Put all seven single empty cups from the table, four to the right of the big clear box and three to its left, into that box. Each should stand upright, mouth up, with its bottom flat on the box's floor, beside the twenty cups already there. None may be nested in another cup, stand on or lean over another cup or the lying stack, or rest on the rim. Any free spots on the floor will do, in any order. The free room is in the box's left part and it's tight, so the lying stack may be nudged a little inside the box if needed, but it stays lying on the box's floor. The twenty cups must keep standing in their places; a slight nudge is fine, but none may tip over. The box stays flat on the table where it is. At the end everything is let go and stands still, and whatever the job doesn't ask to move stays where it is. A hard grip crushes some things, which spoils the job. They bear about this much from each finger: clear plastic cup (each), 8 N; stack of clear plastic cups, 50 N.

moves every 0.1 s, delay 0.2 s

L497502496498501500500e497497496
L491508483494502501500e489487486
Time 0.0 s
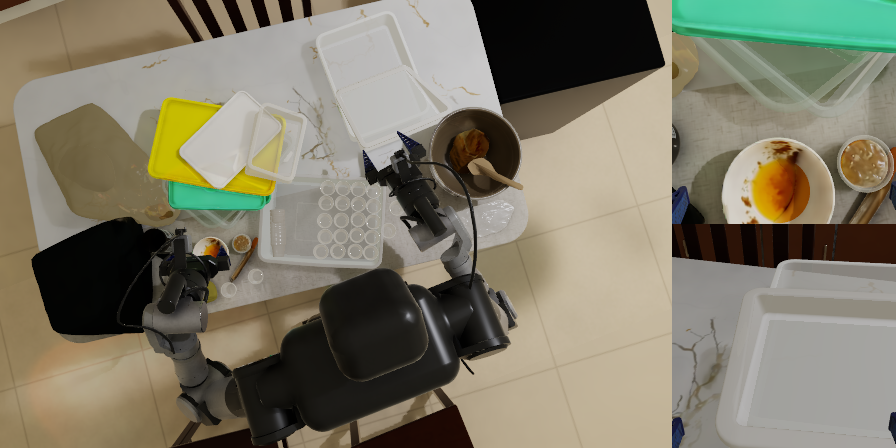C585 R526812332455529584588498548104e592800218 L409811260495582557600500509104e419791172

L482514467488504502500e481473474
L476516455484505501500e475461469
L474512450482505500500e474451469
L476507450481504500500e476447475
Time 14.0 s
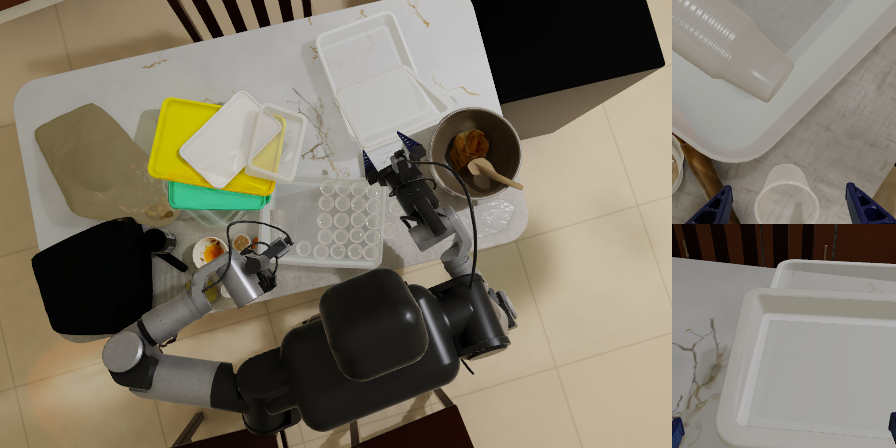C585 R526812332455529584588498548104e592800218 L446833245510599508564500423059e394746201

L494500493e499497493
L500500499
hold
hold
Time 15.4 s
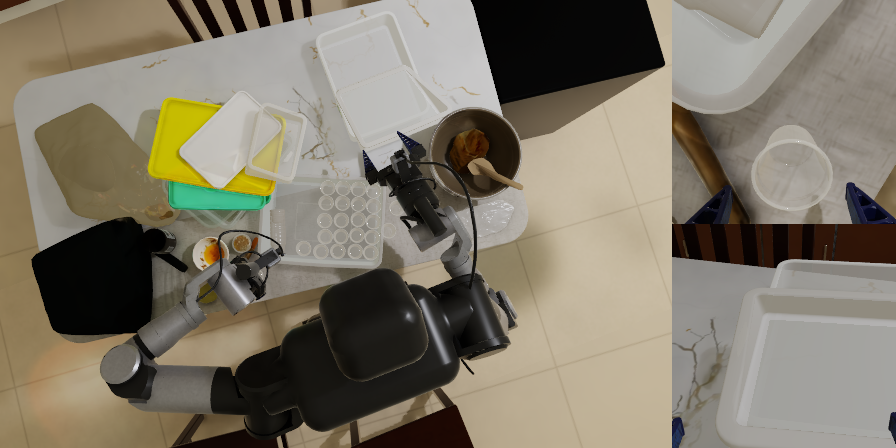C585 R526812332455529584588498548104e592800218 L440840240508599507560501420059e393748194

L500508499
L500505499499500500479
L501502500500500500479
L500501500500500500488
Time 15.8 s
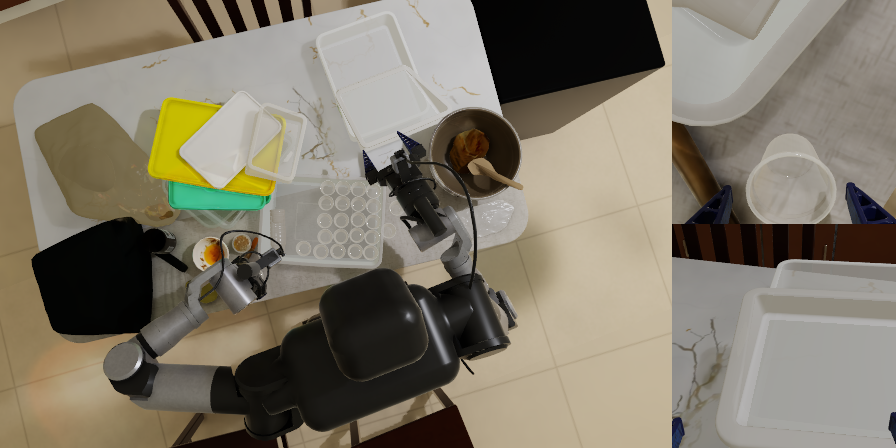C585 R526812332455529584588498548104e592800218 L440843240508599506560500420055e393750194

hold
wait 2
L501494499
L501488499
L499485501
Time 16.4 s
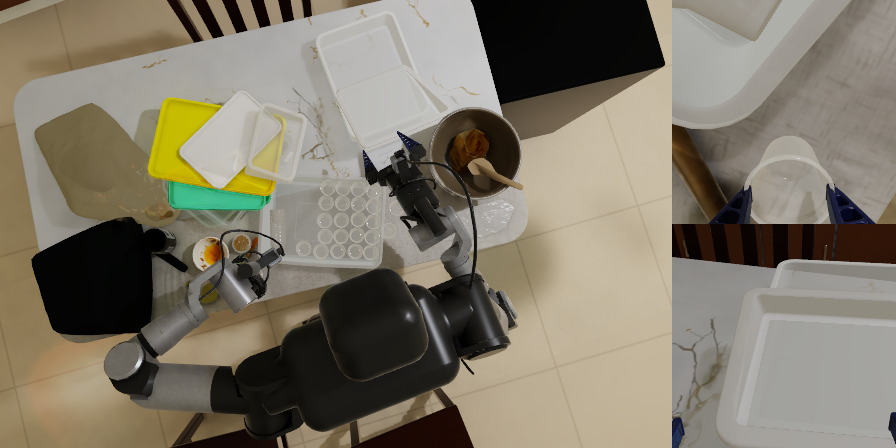C585 R526812332455529584588498548104e592800218 L440844240508600506560500420040e394750194

L499485502
L499484502
L499484502
L498484502
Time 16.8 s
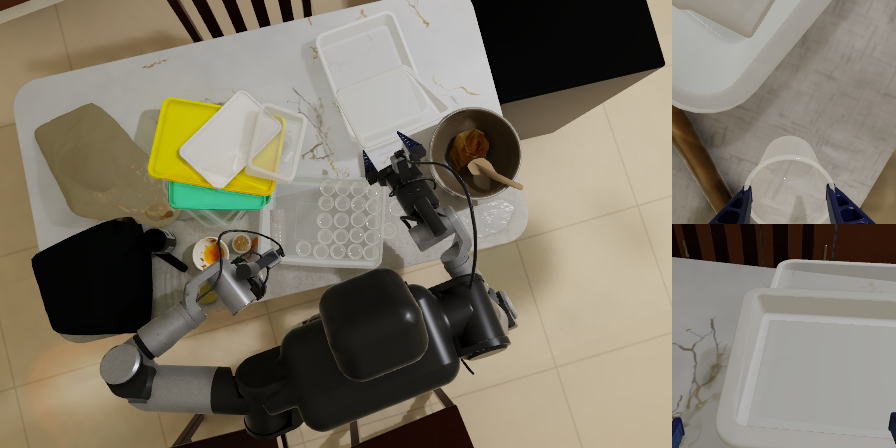C585 R526812332455529584588498548104e592800218 L440838239508600505560499420040e393747194

L499489502
L500490504
L502488504
L503485506
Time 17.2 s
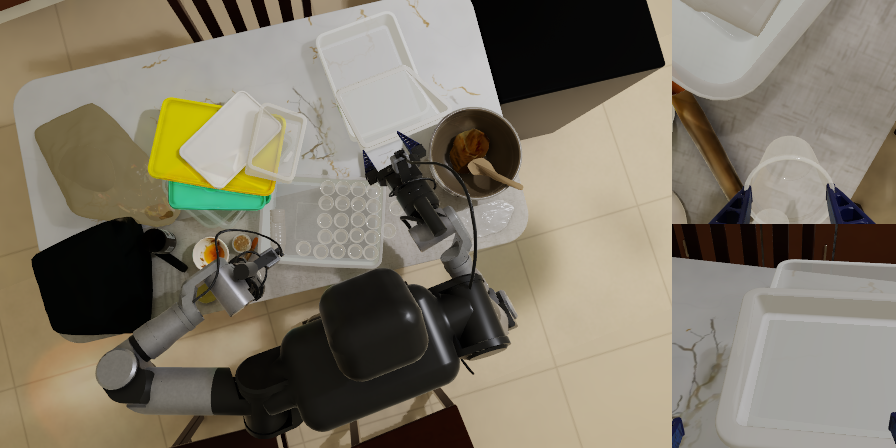C585 R526812332455529584588498548104e592800218 L440833240508600506560500420040e393743194

L503485505
L503485506
L503486506
L501491504
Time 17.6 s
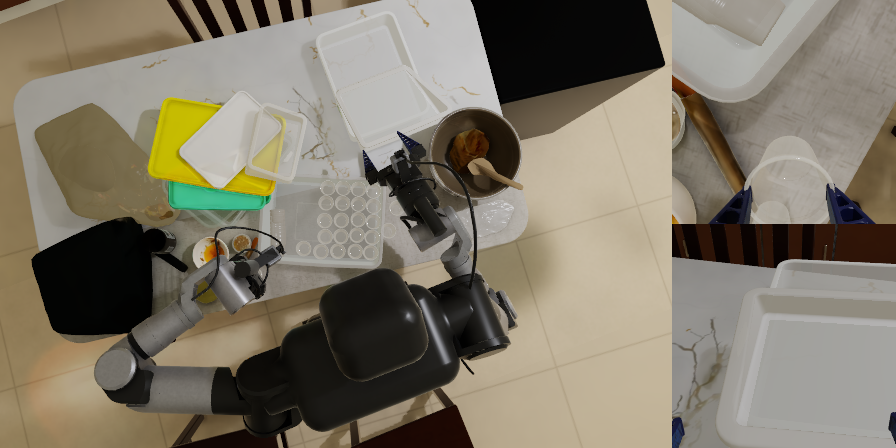C585 R526812332455529584588498548104e592800218 L442828241508600505560499420040e393742195

L502491504
L503487504
L503485506
L502489505
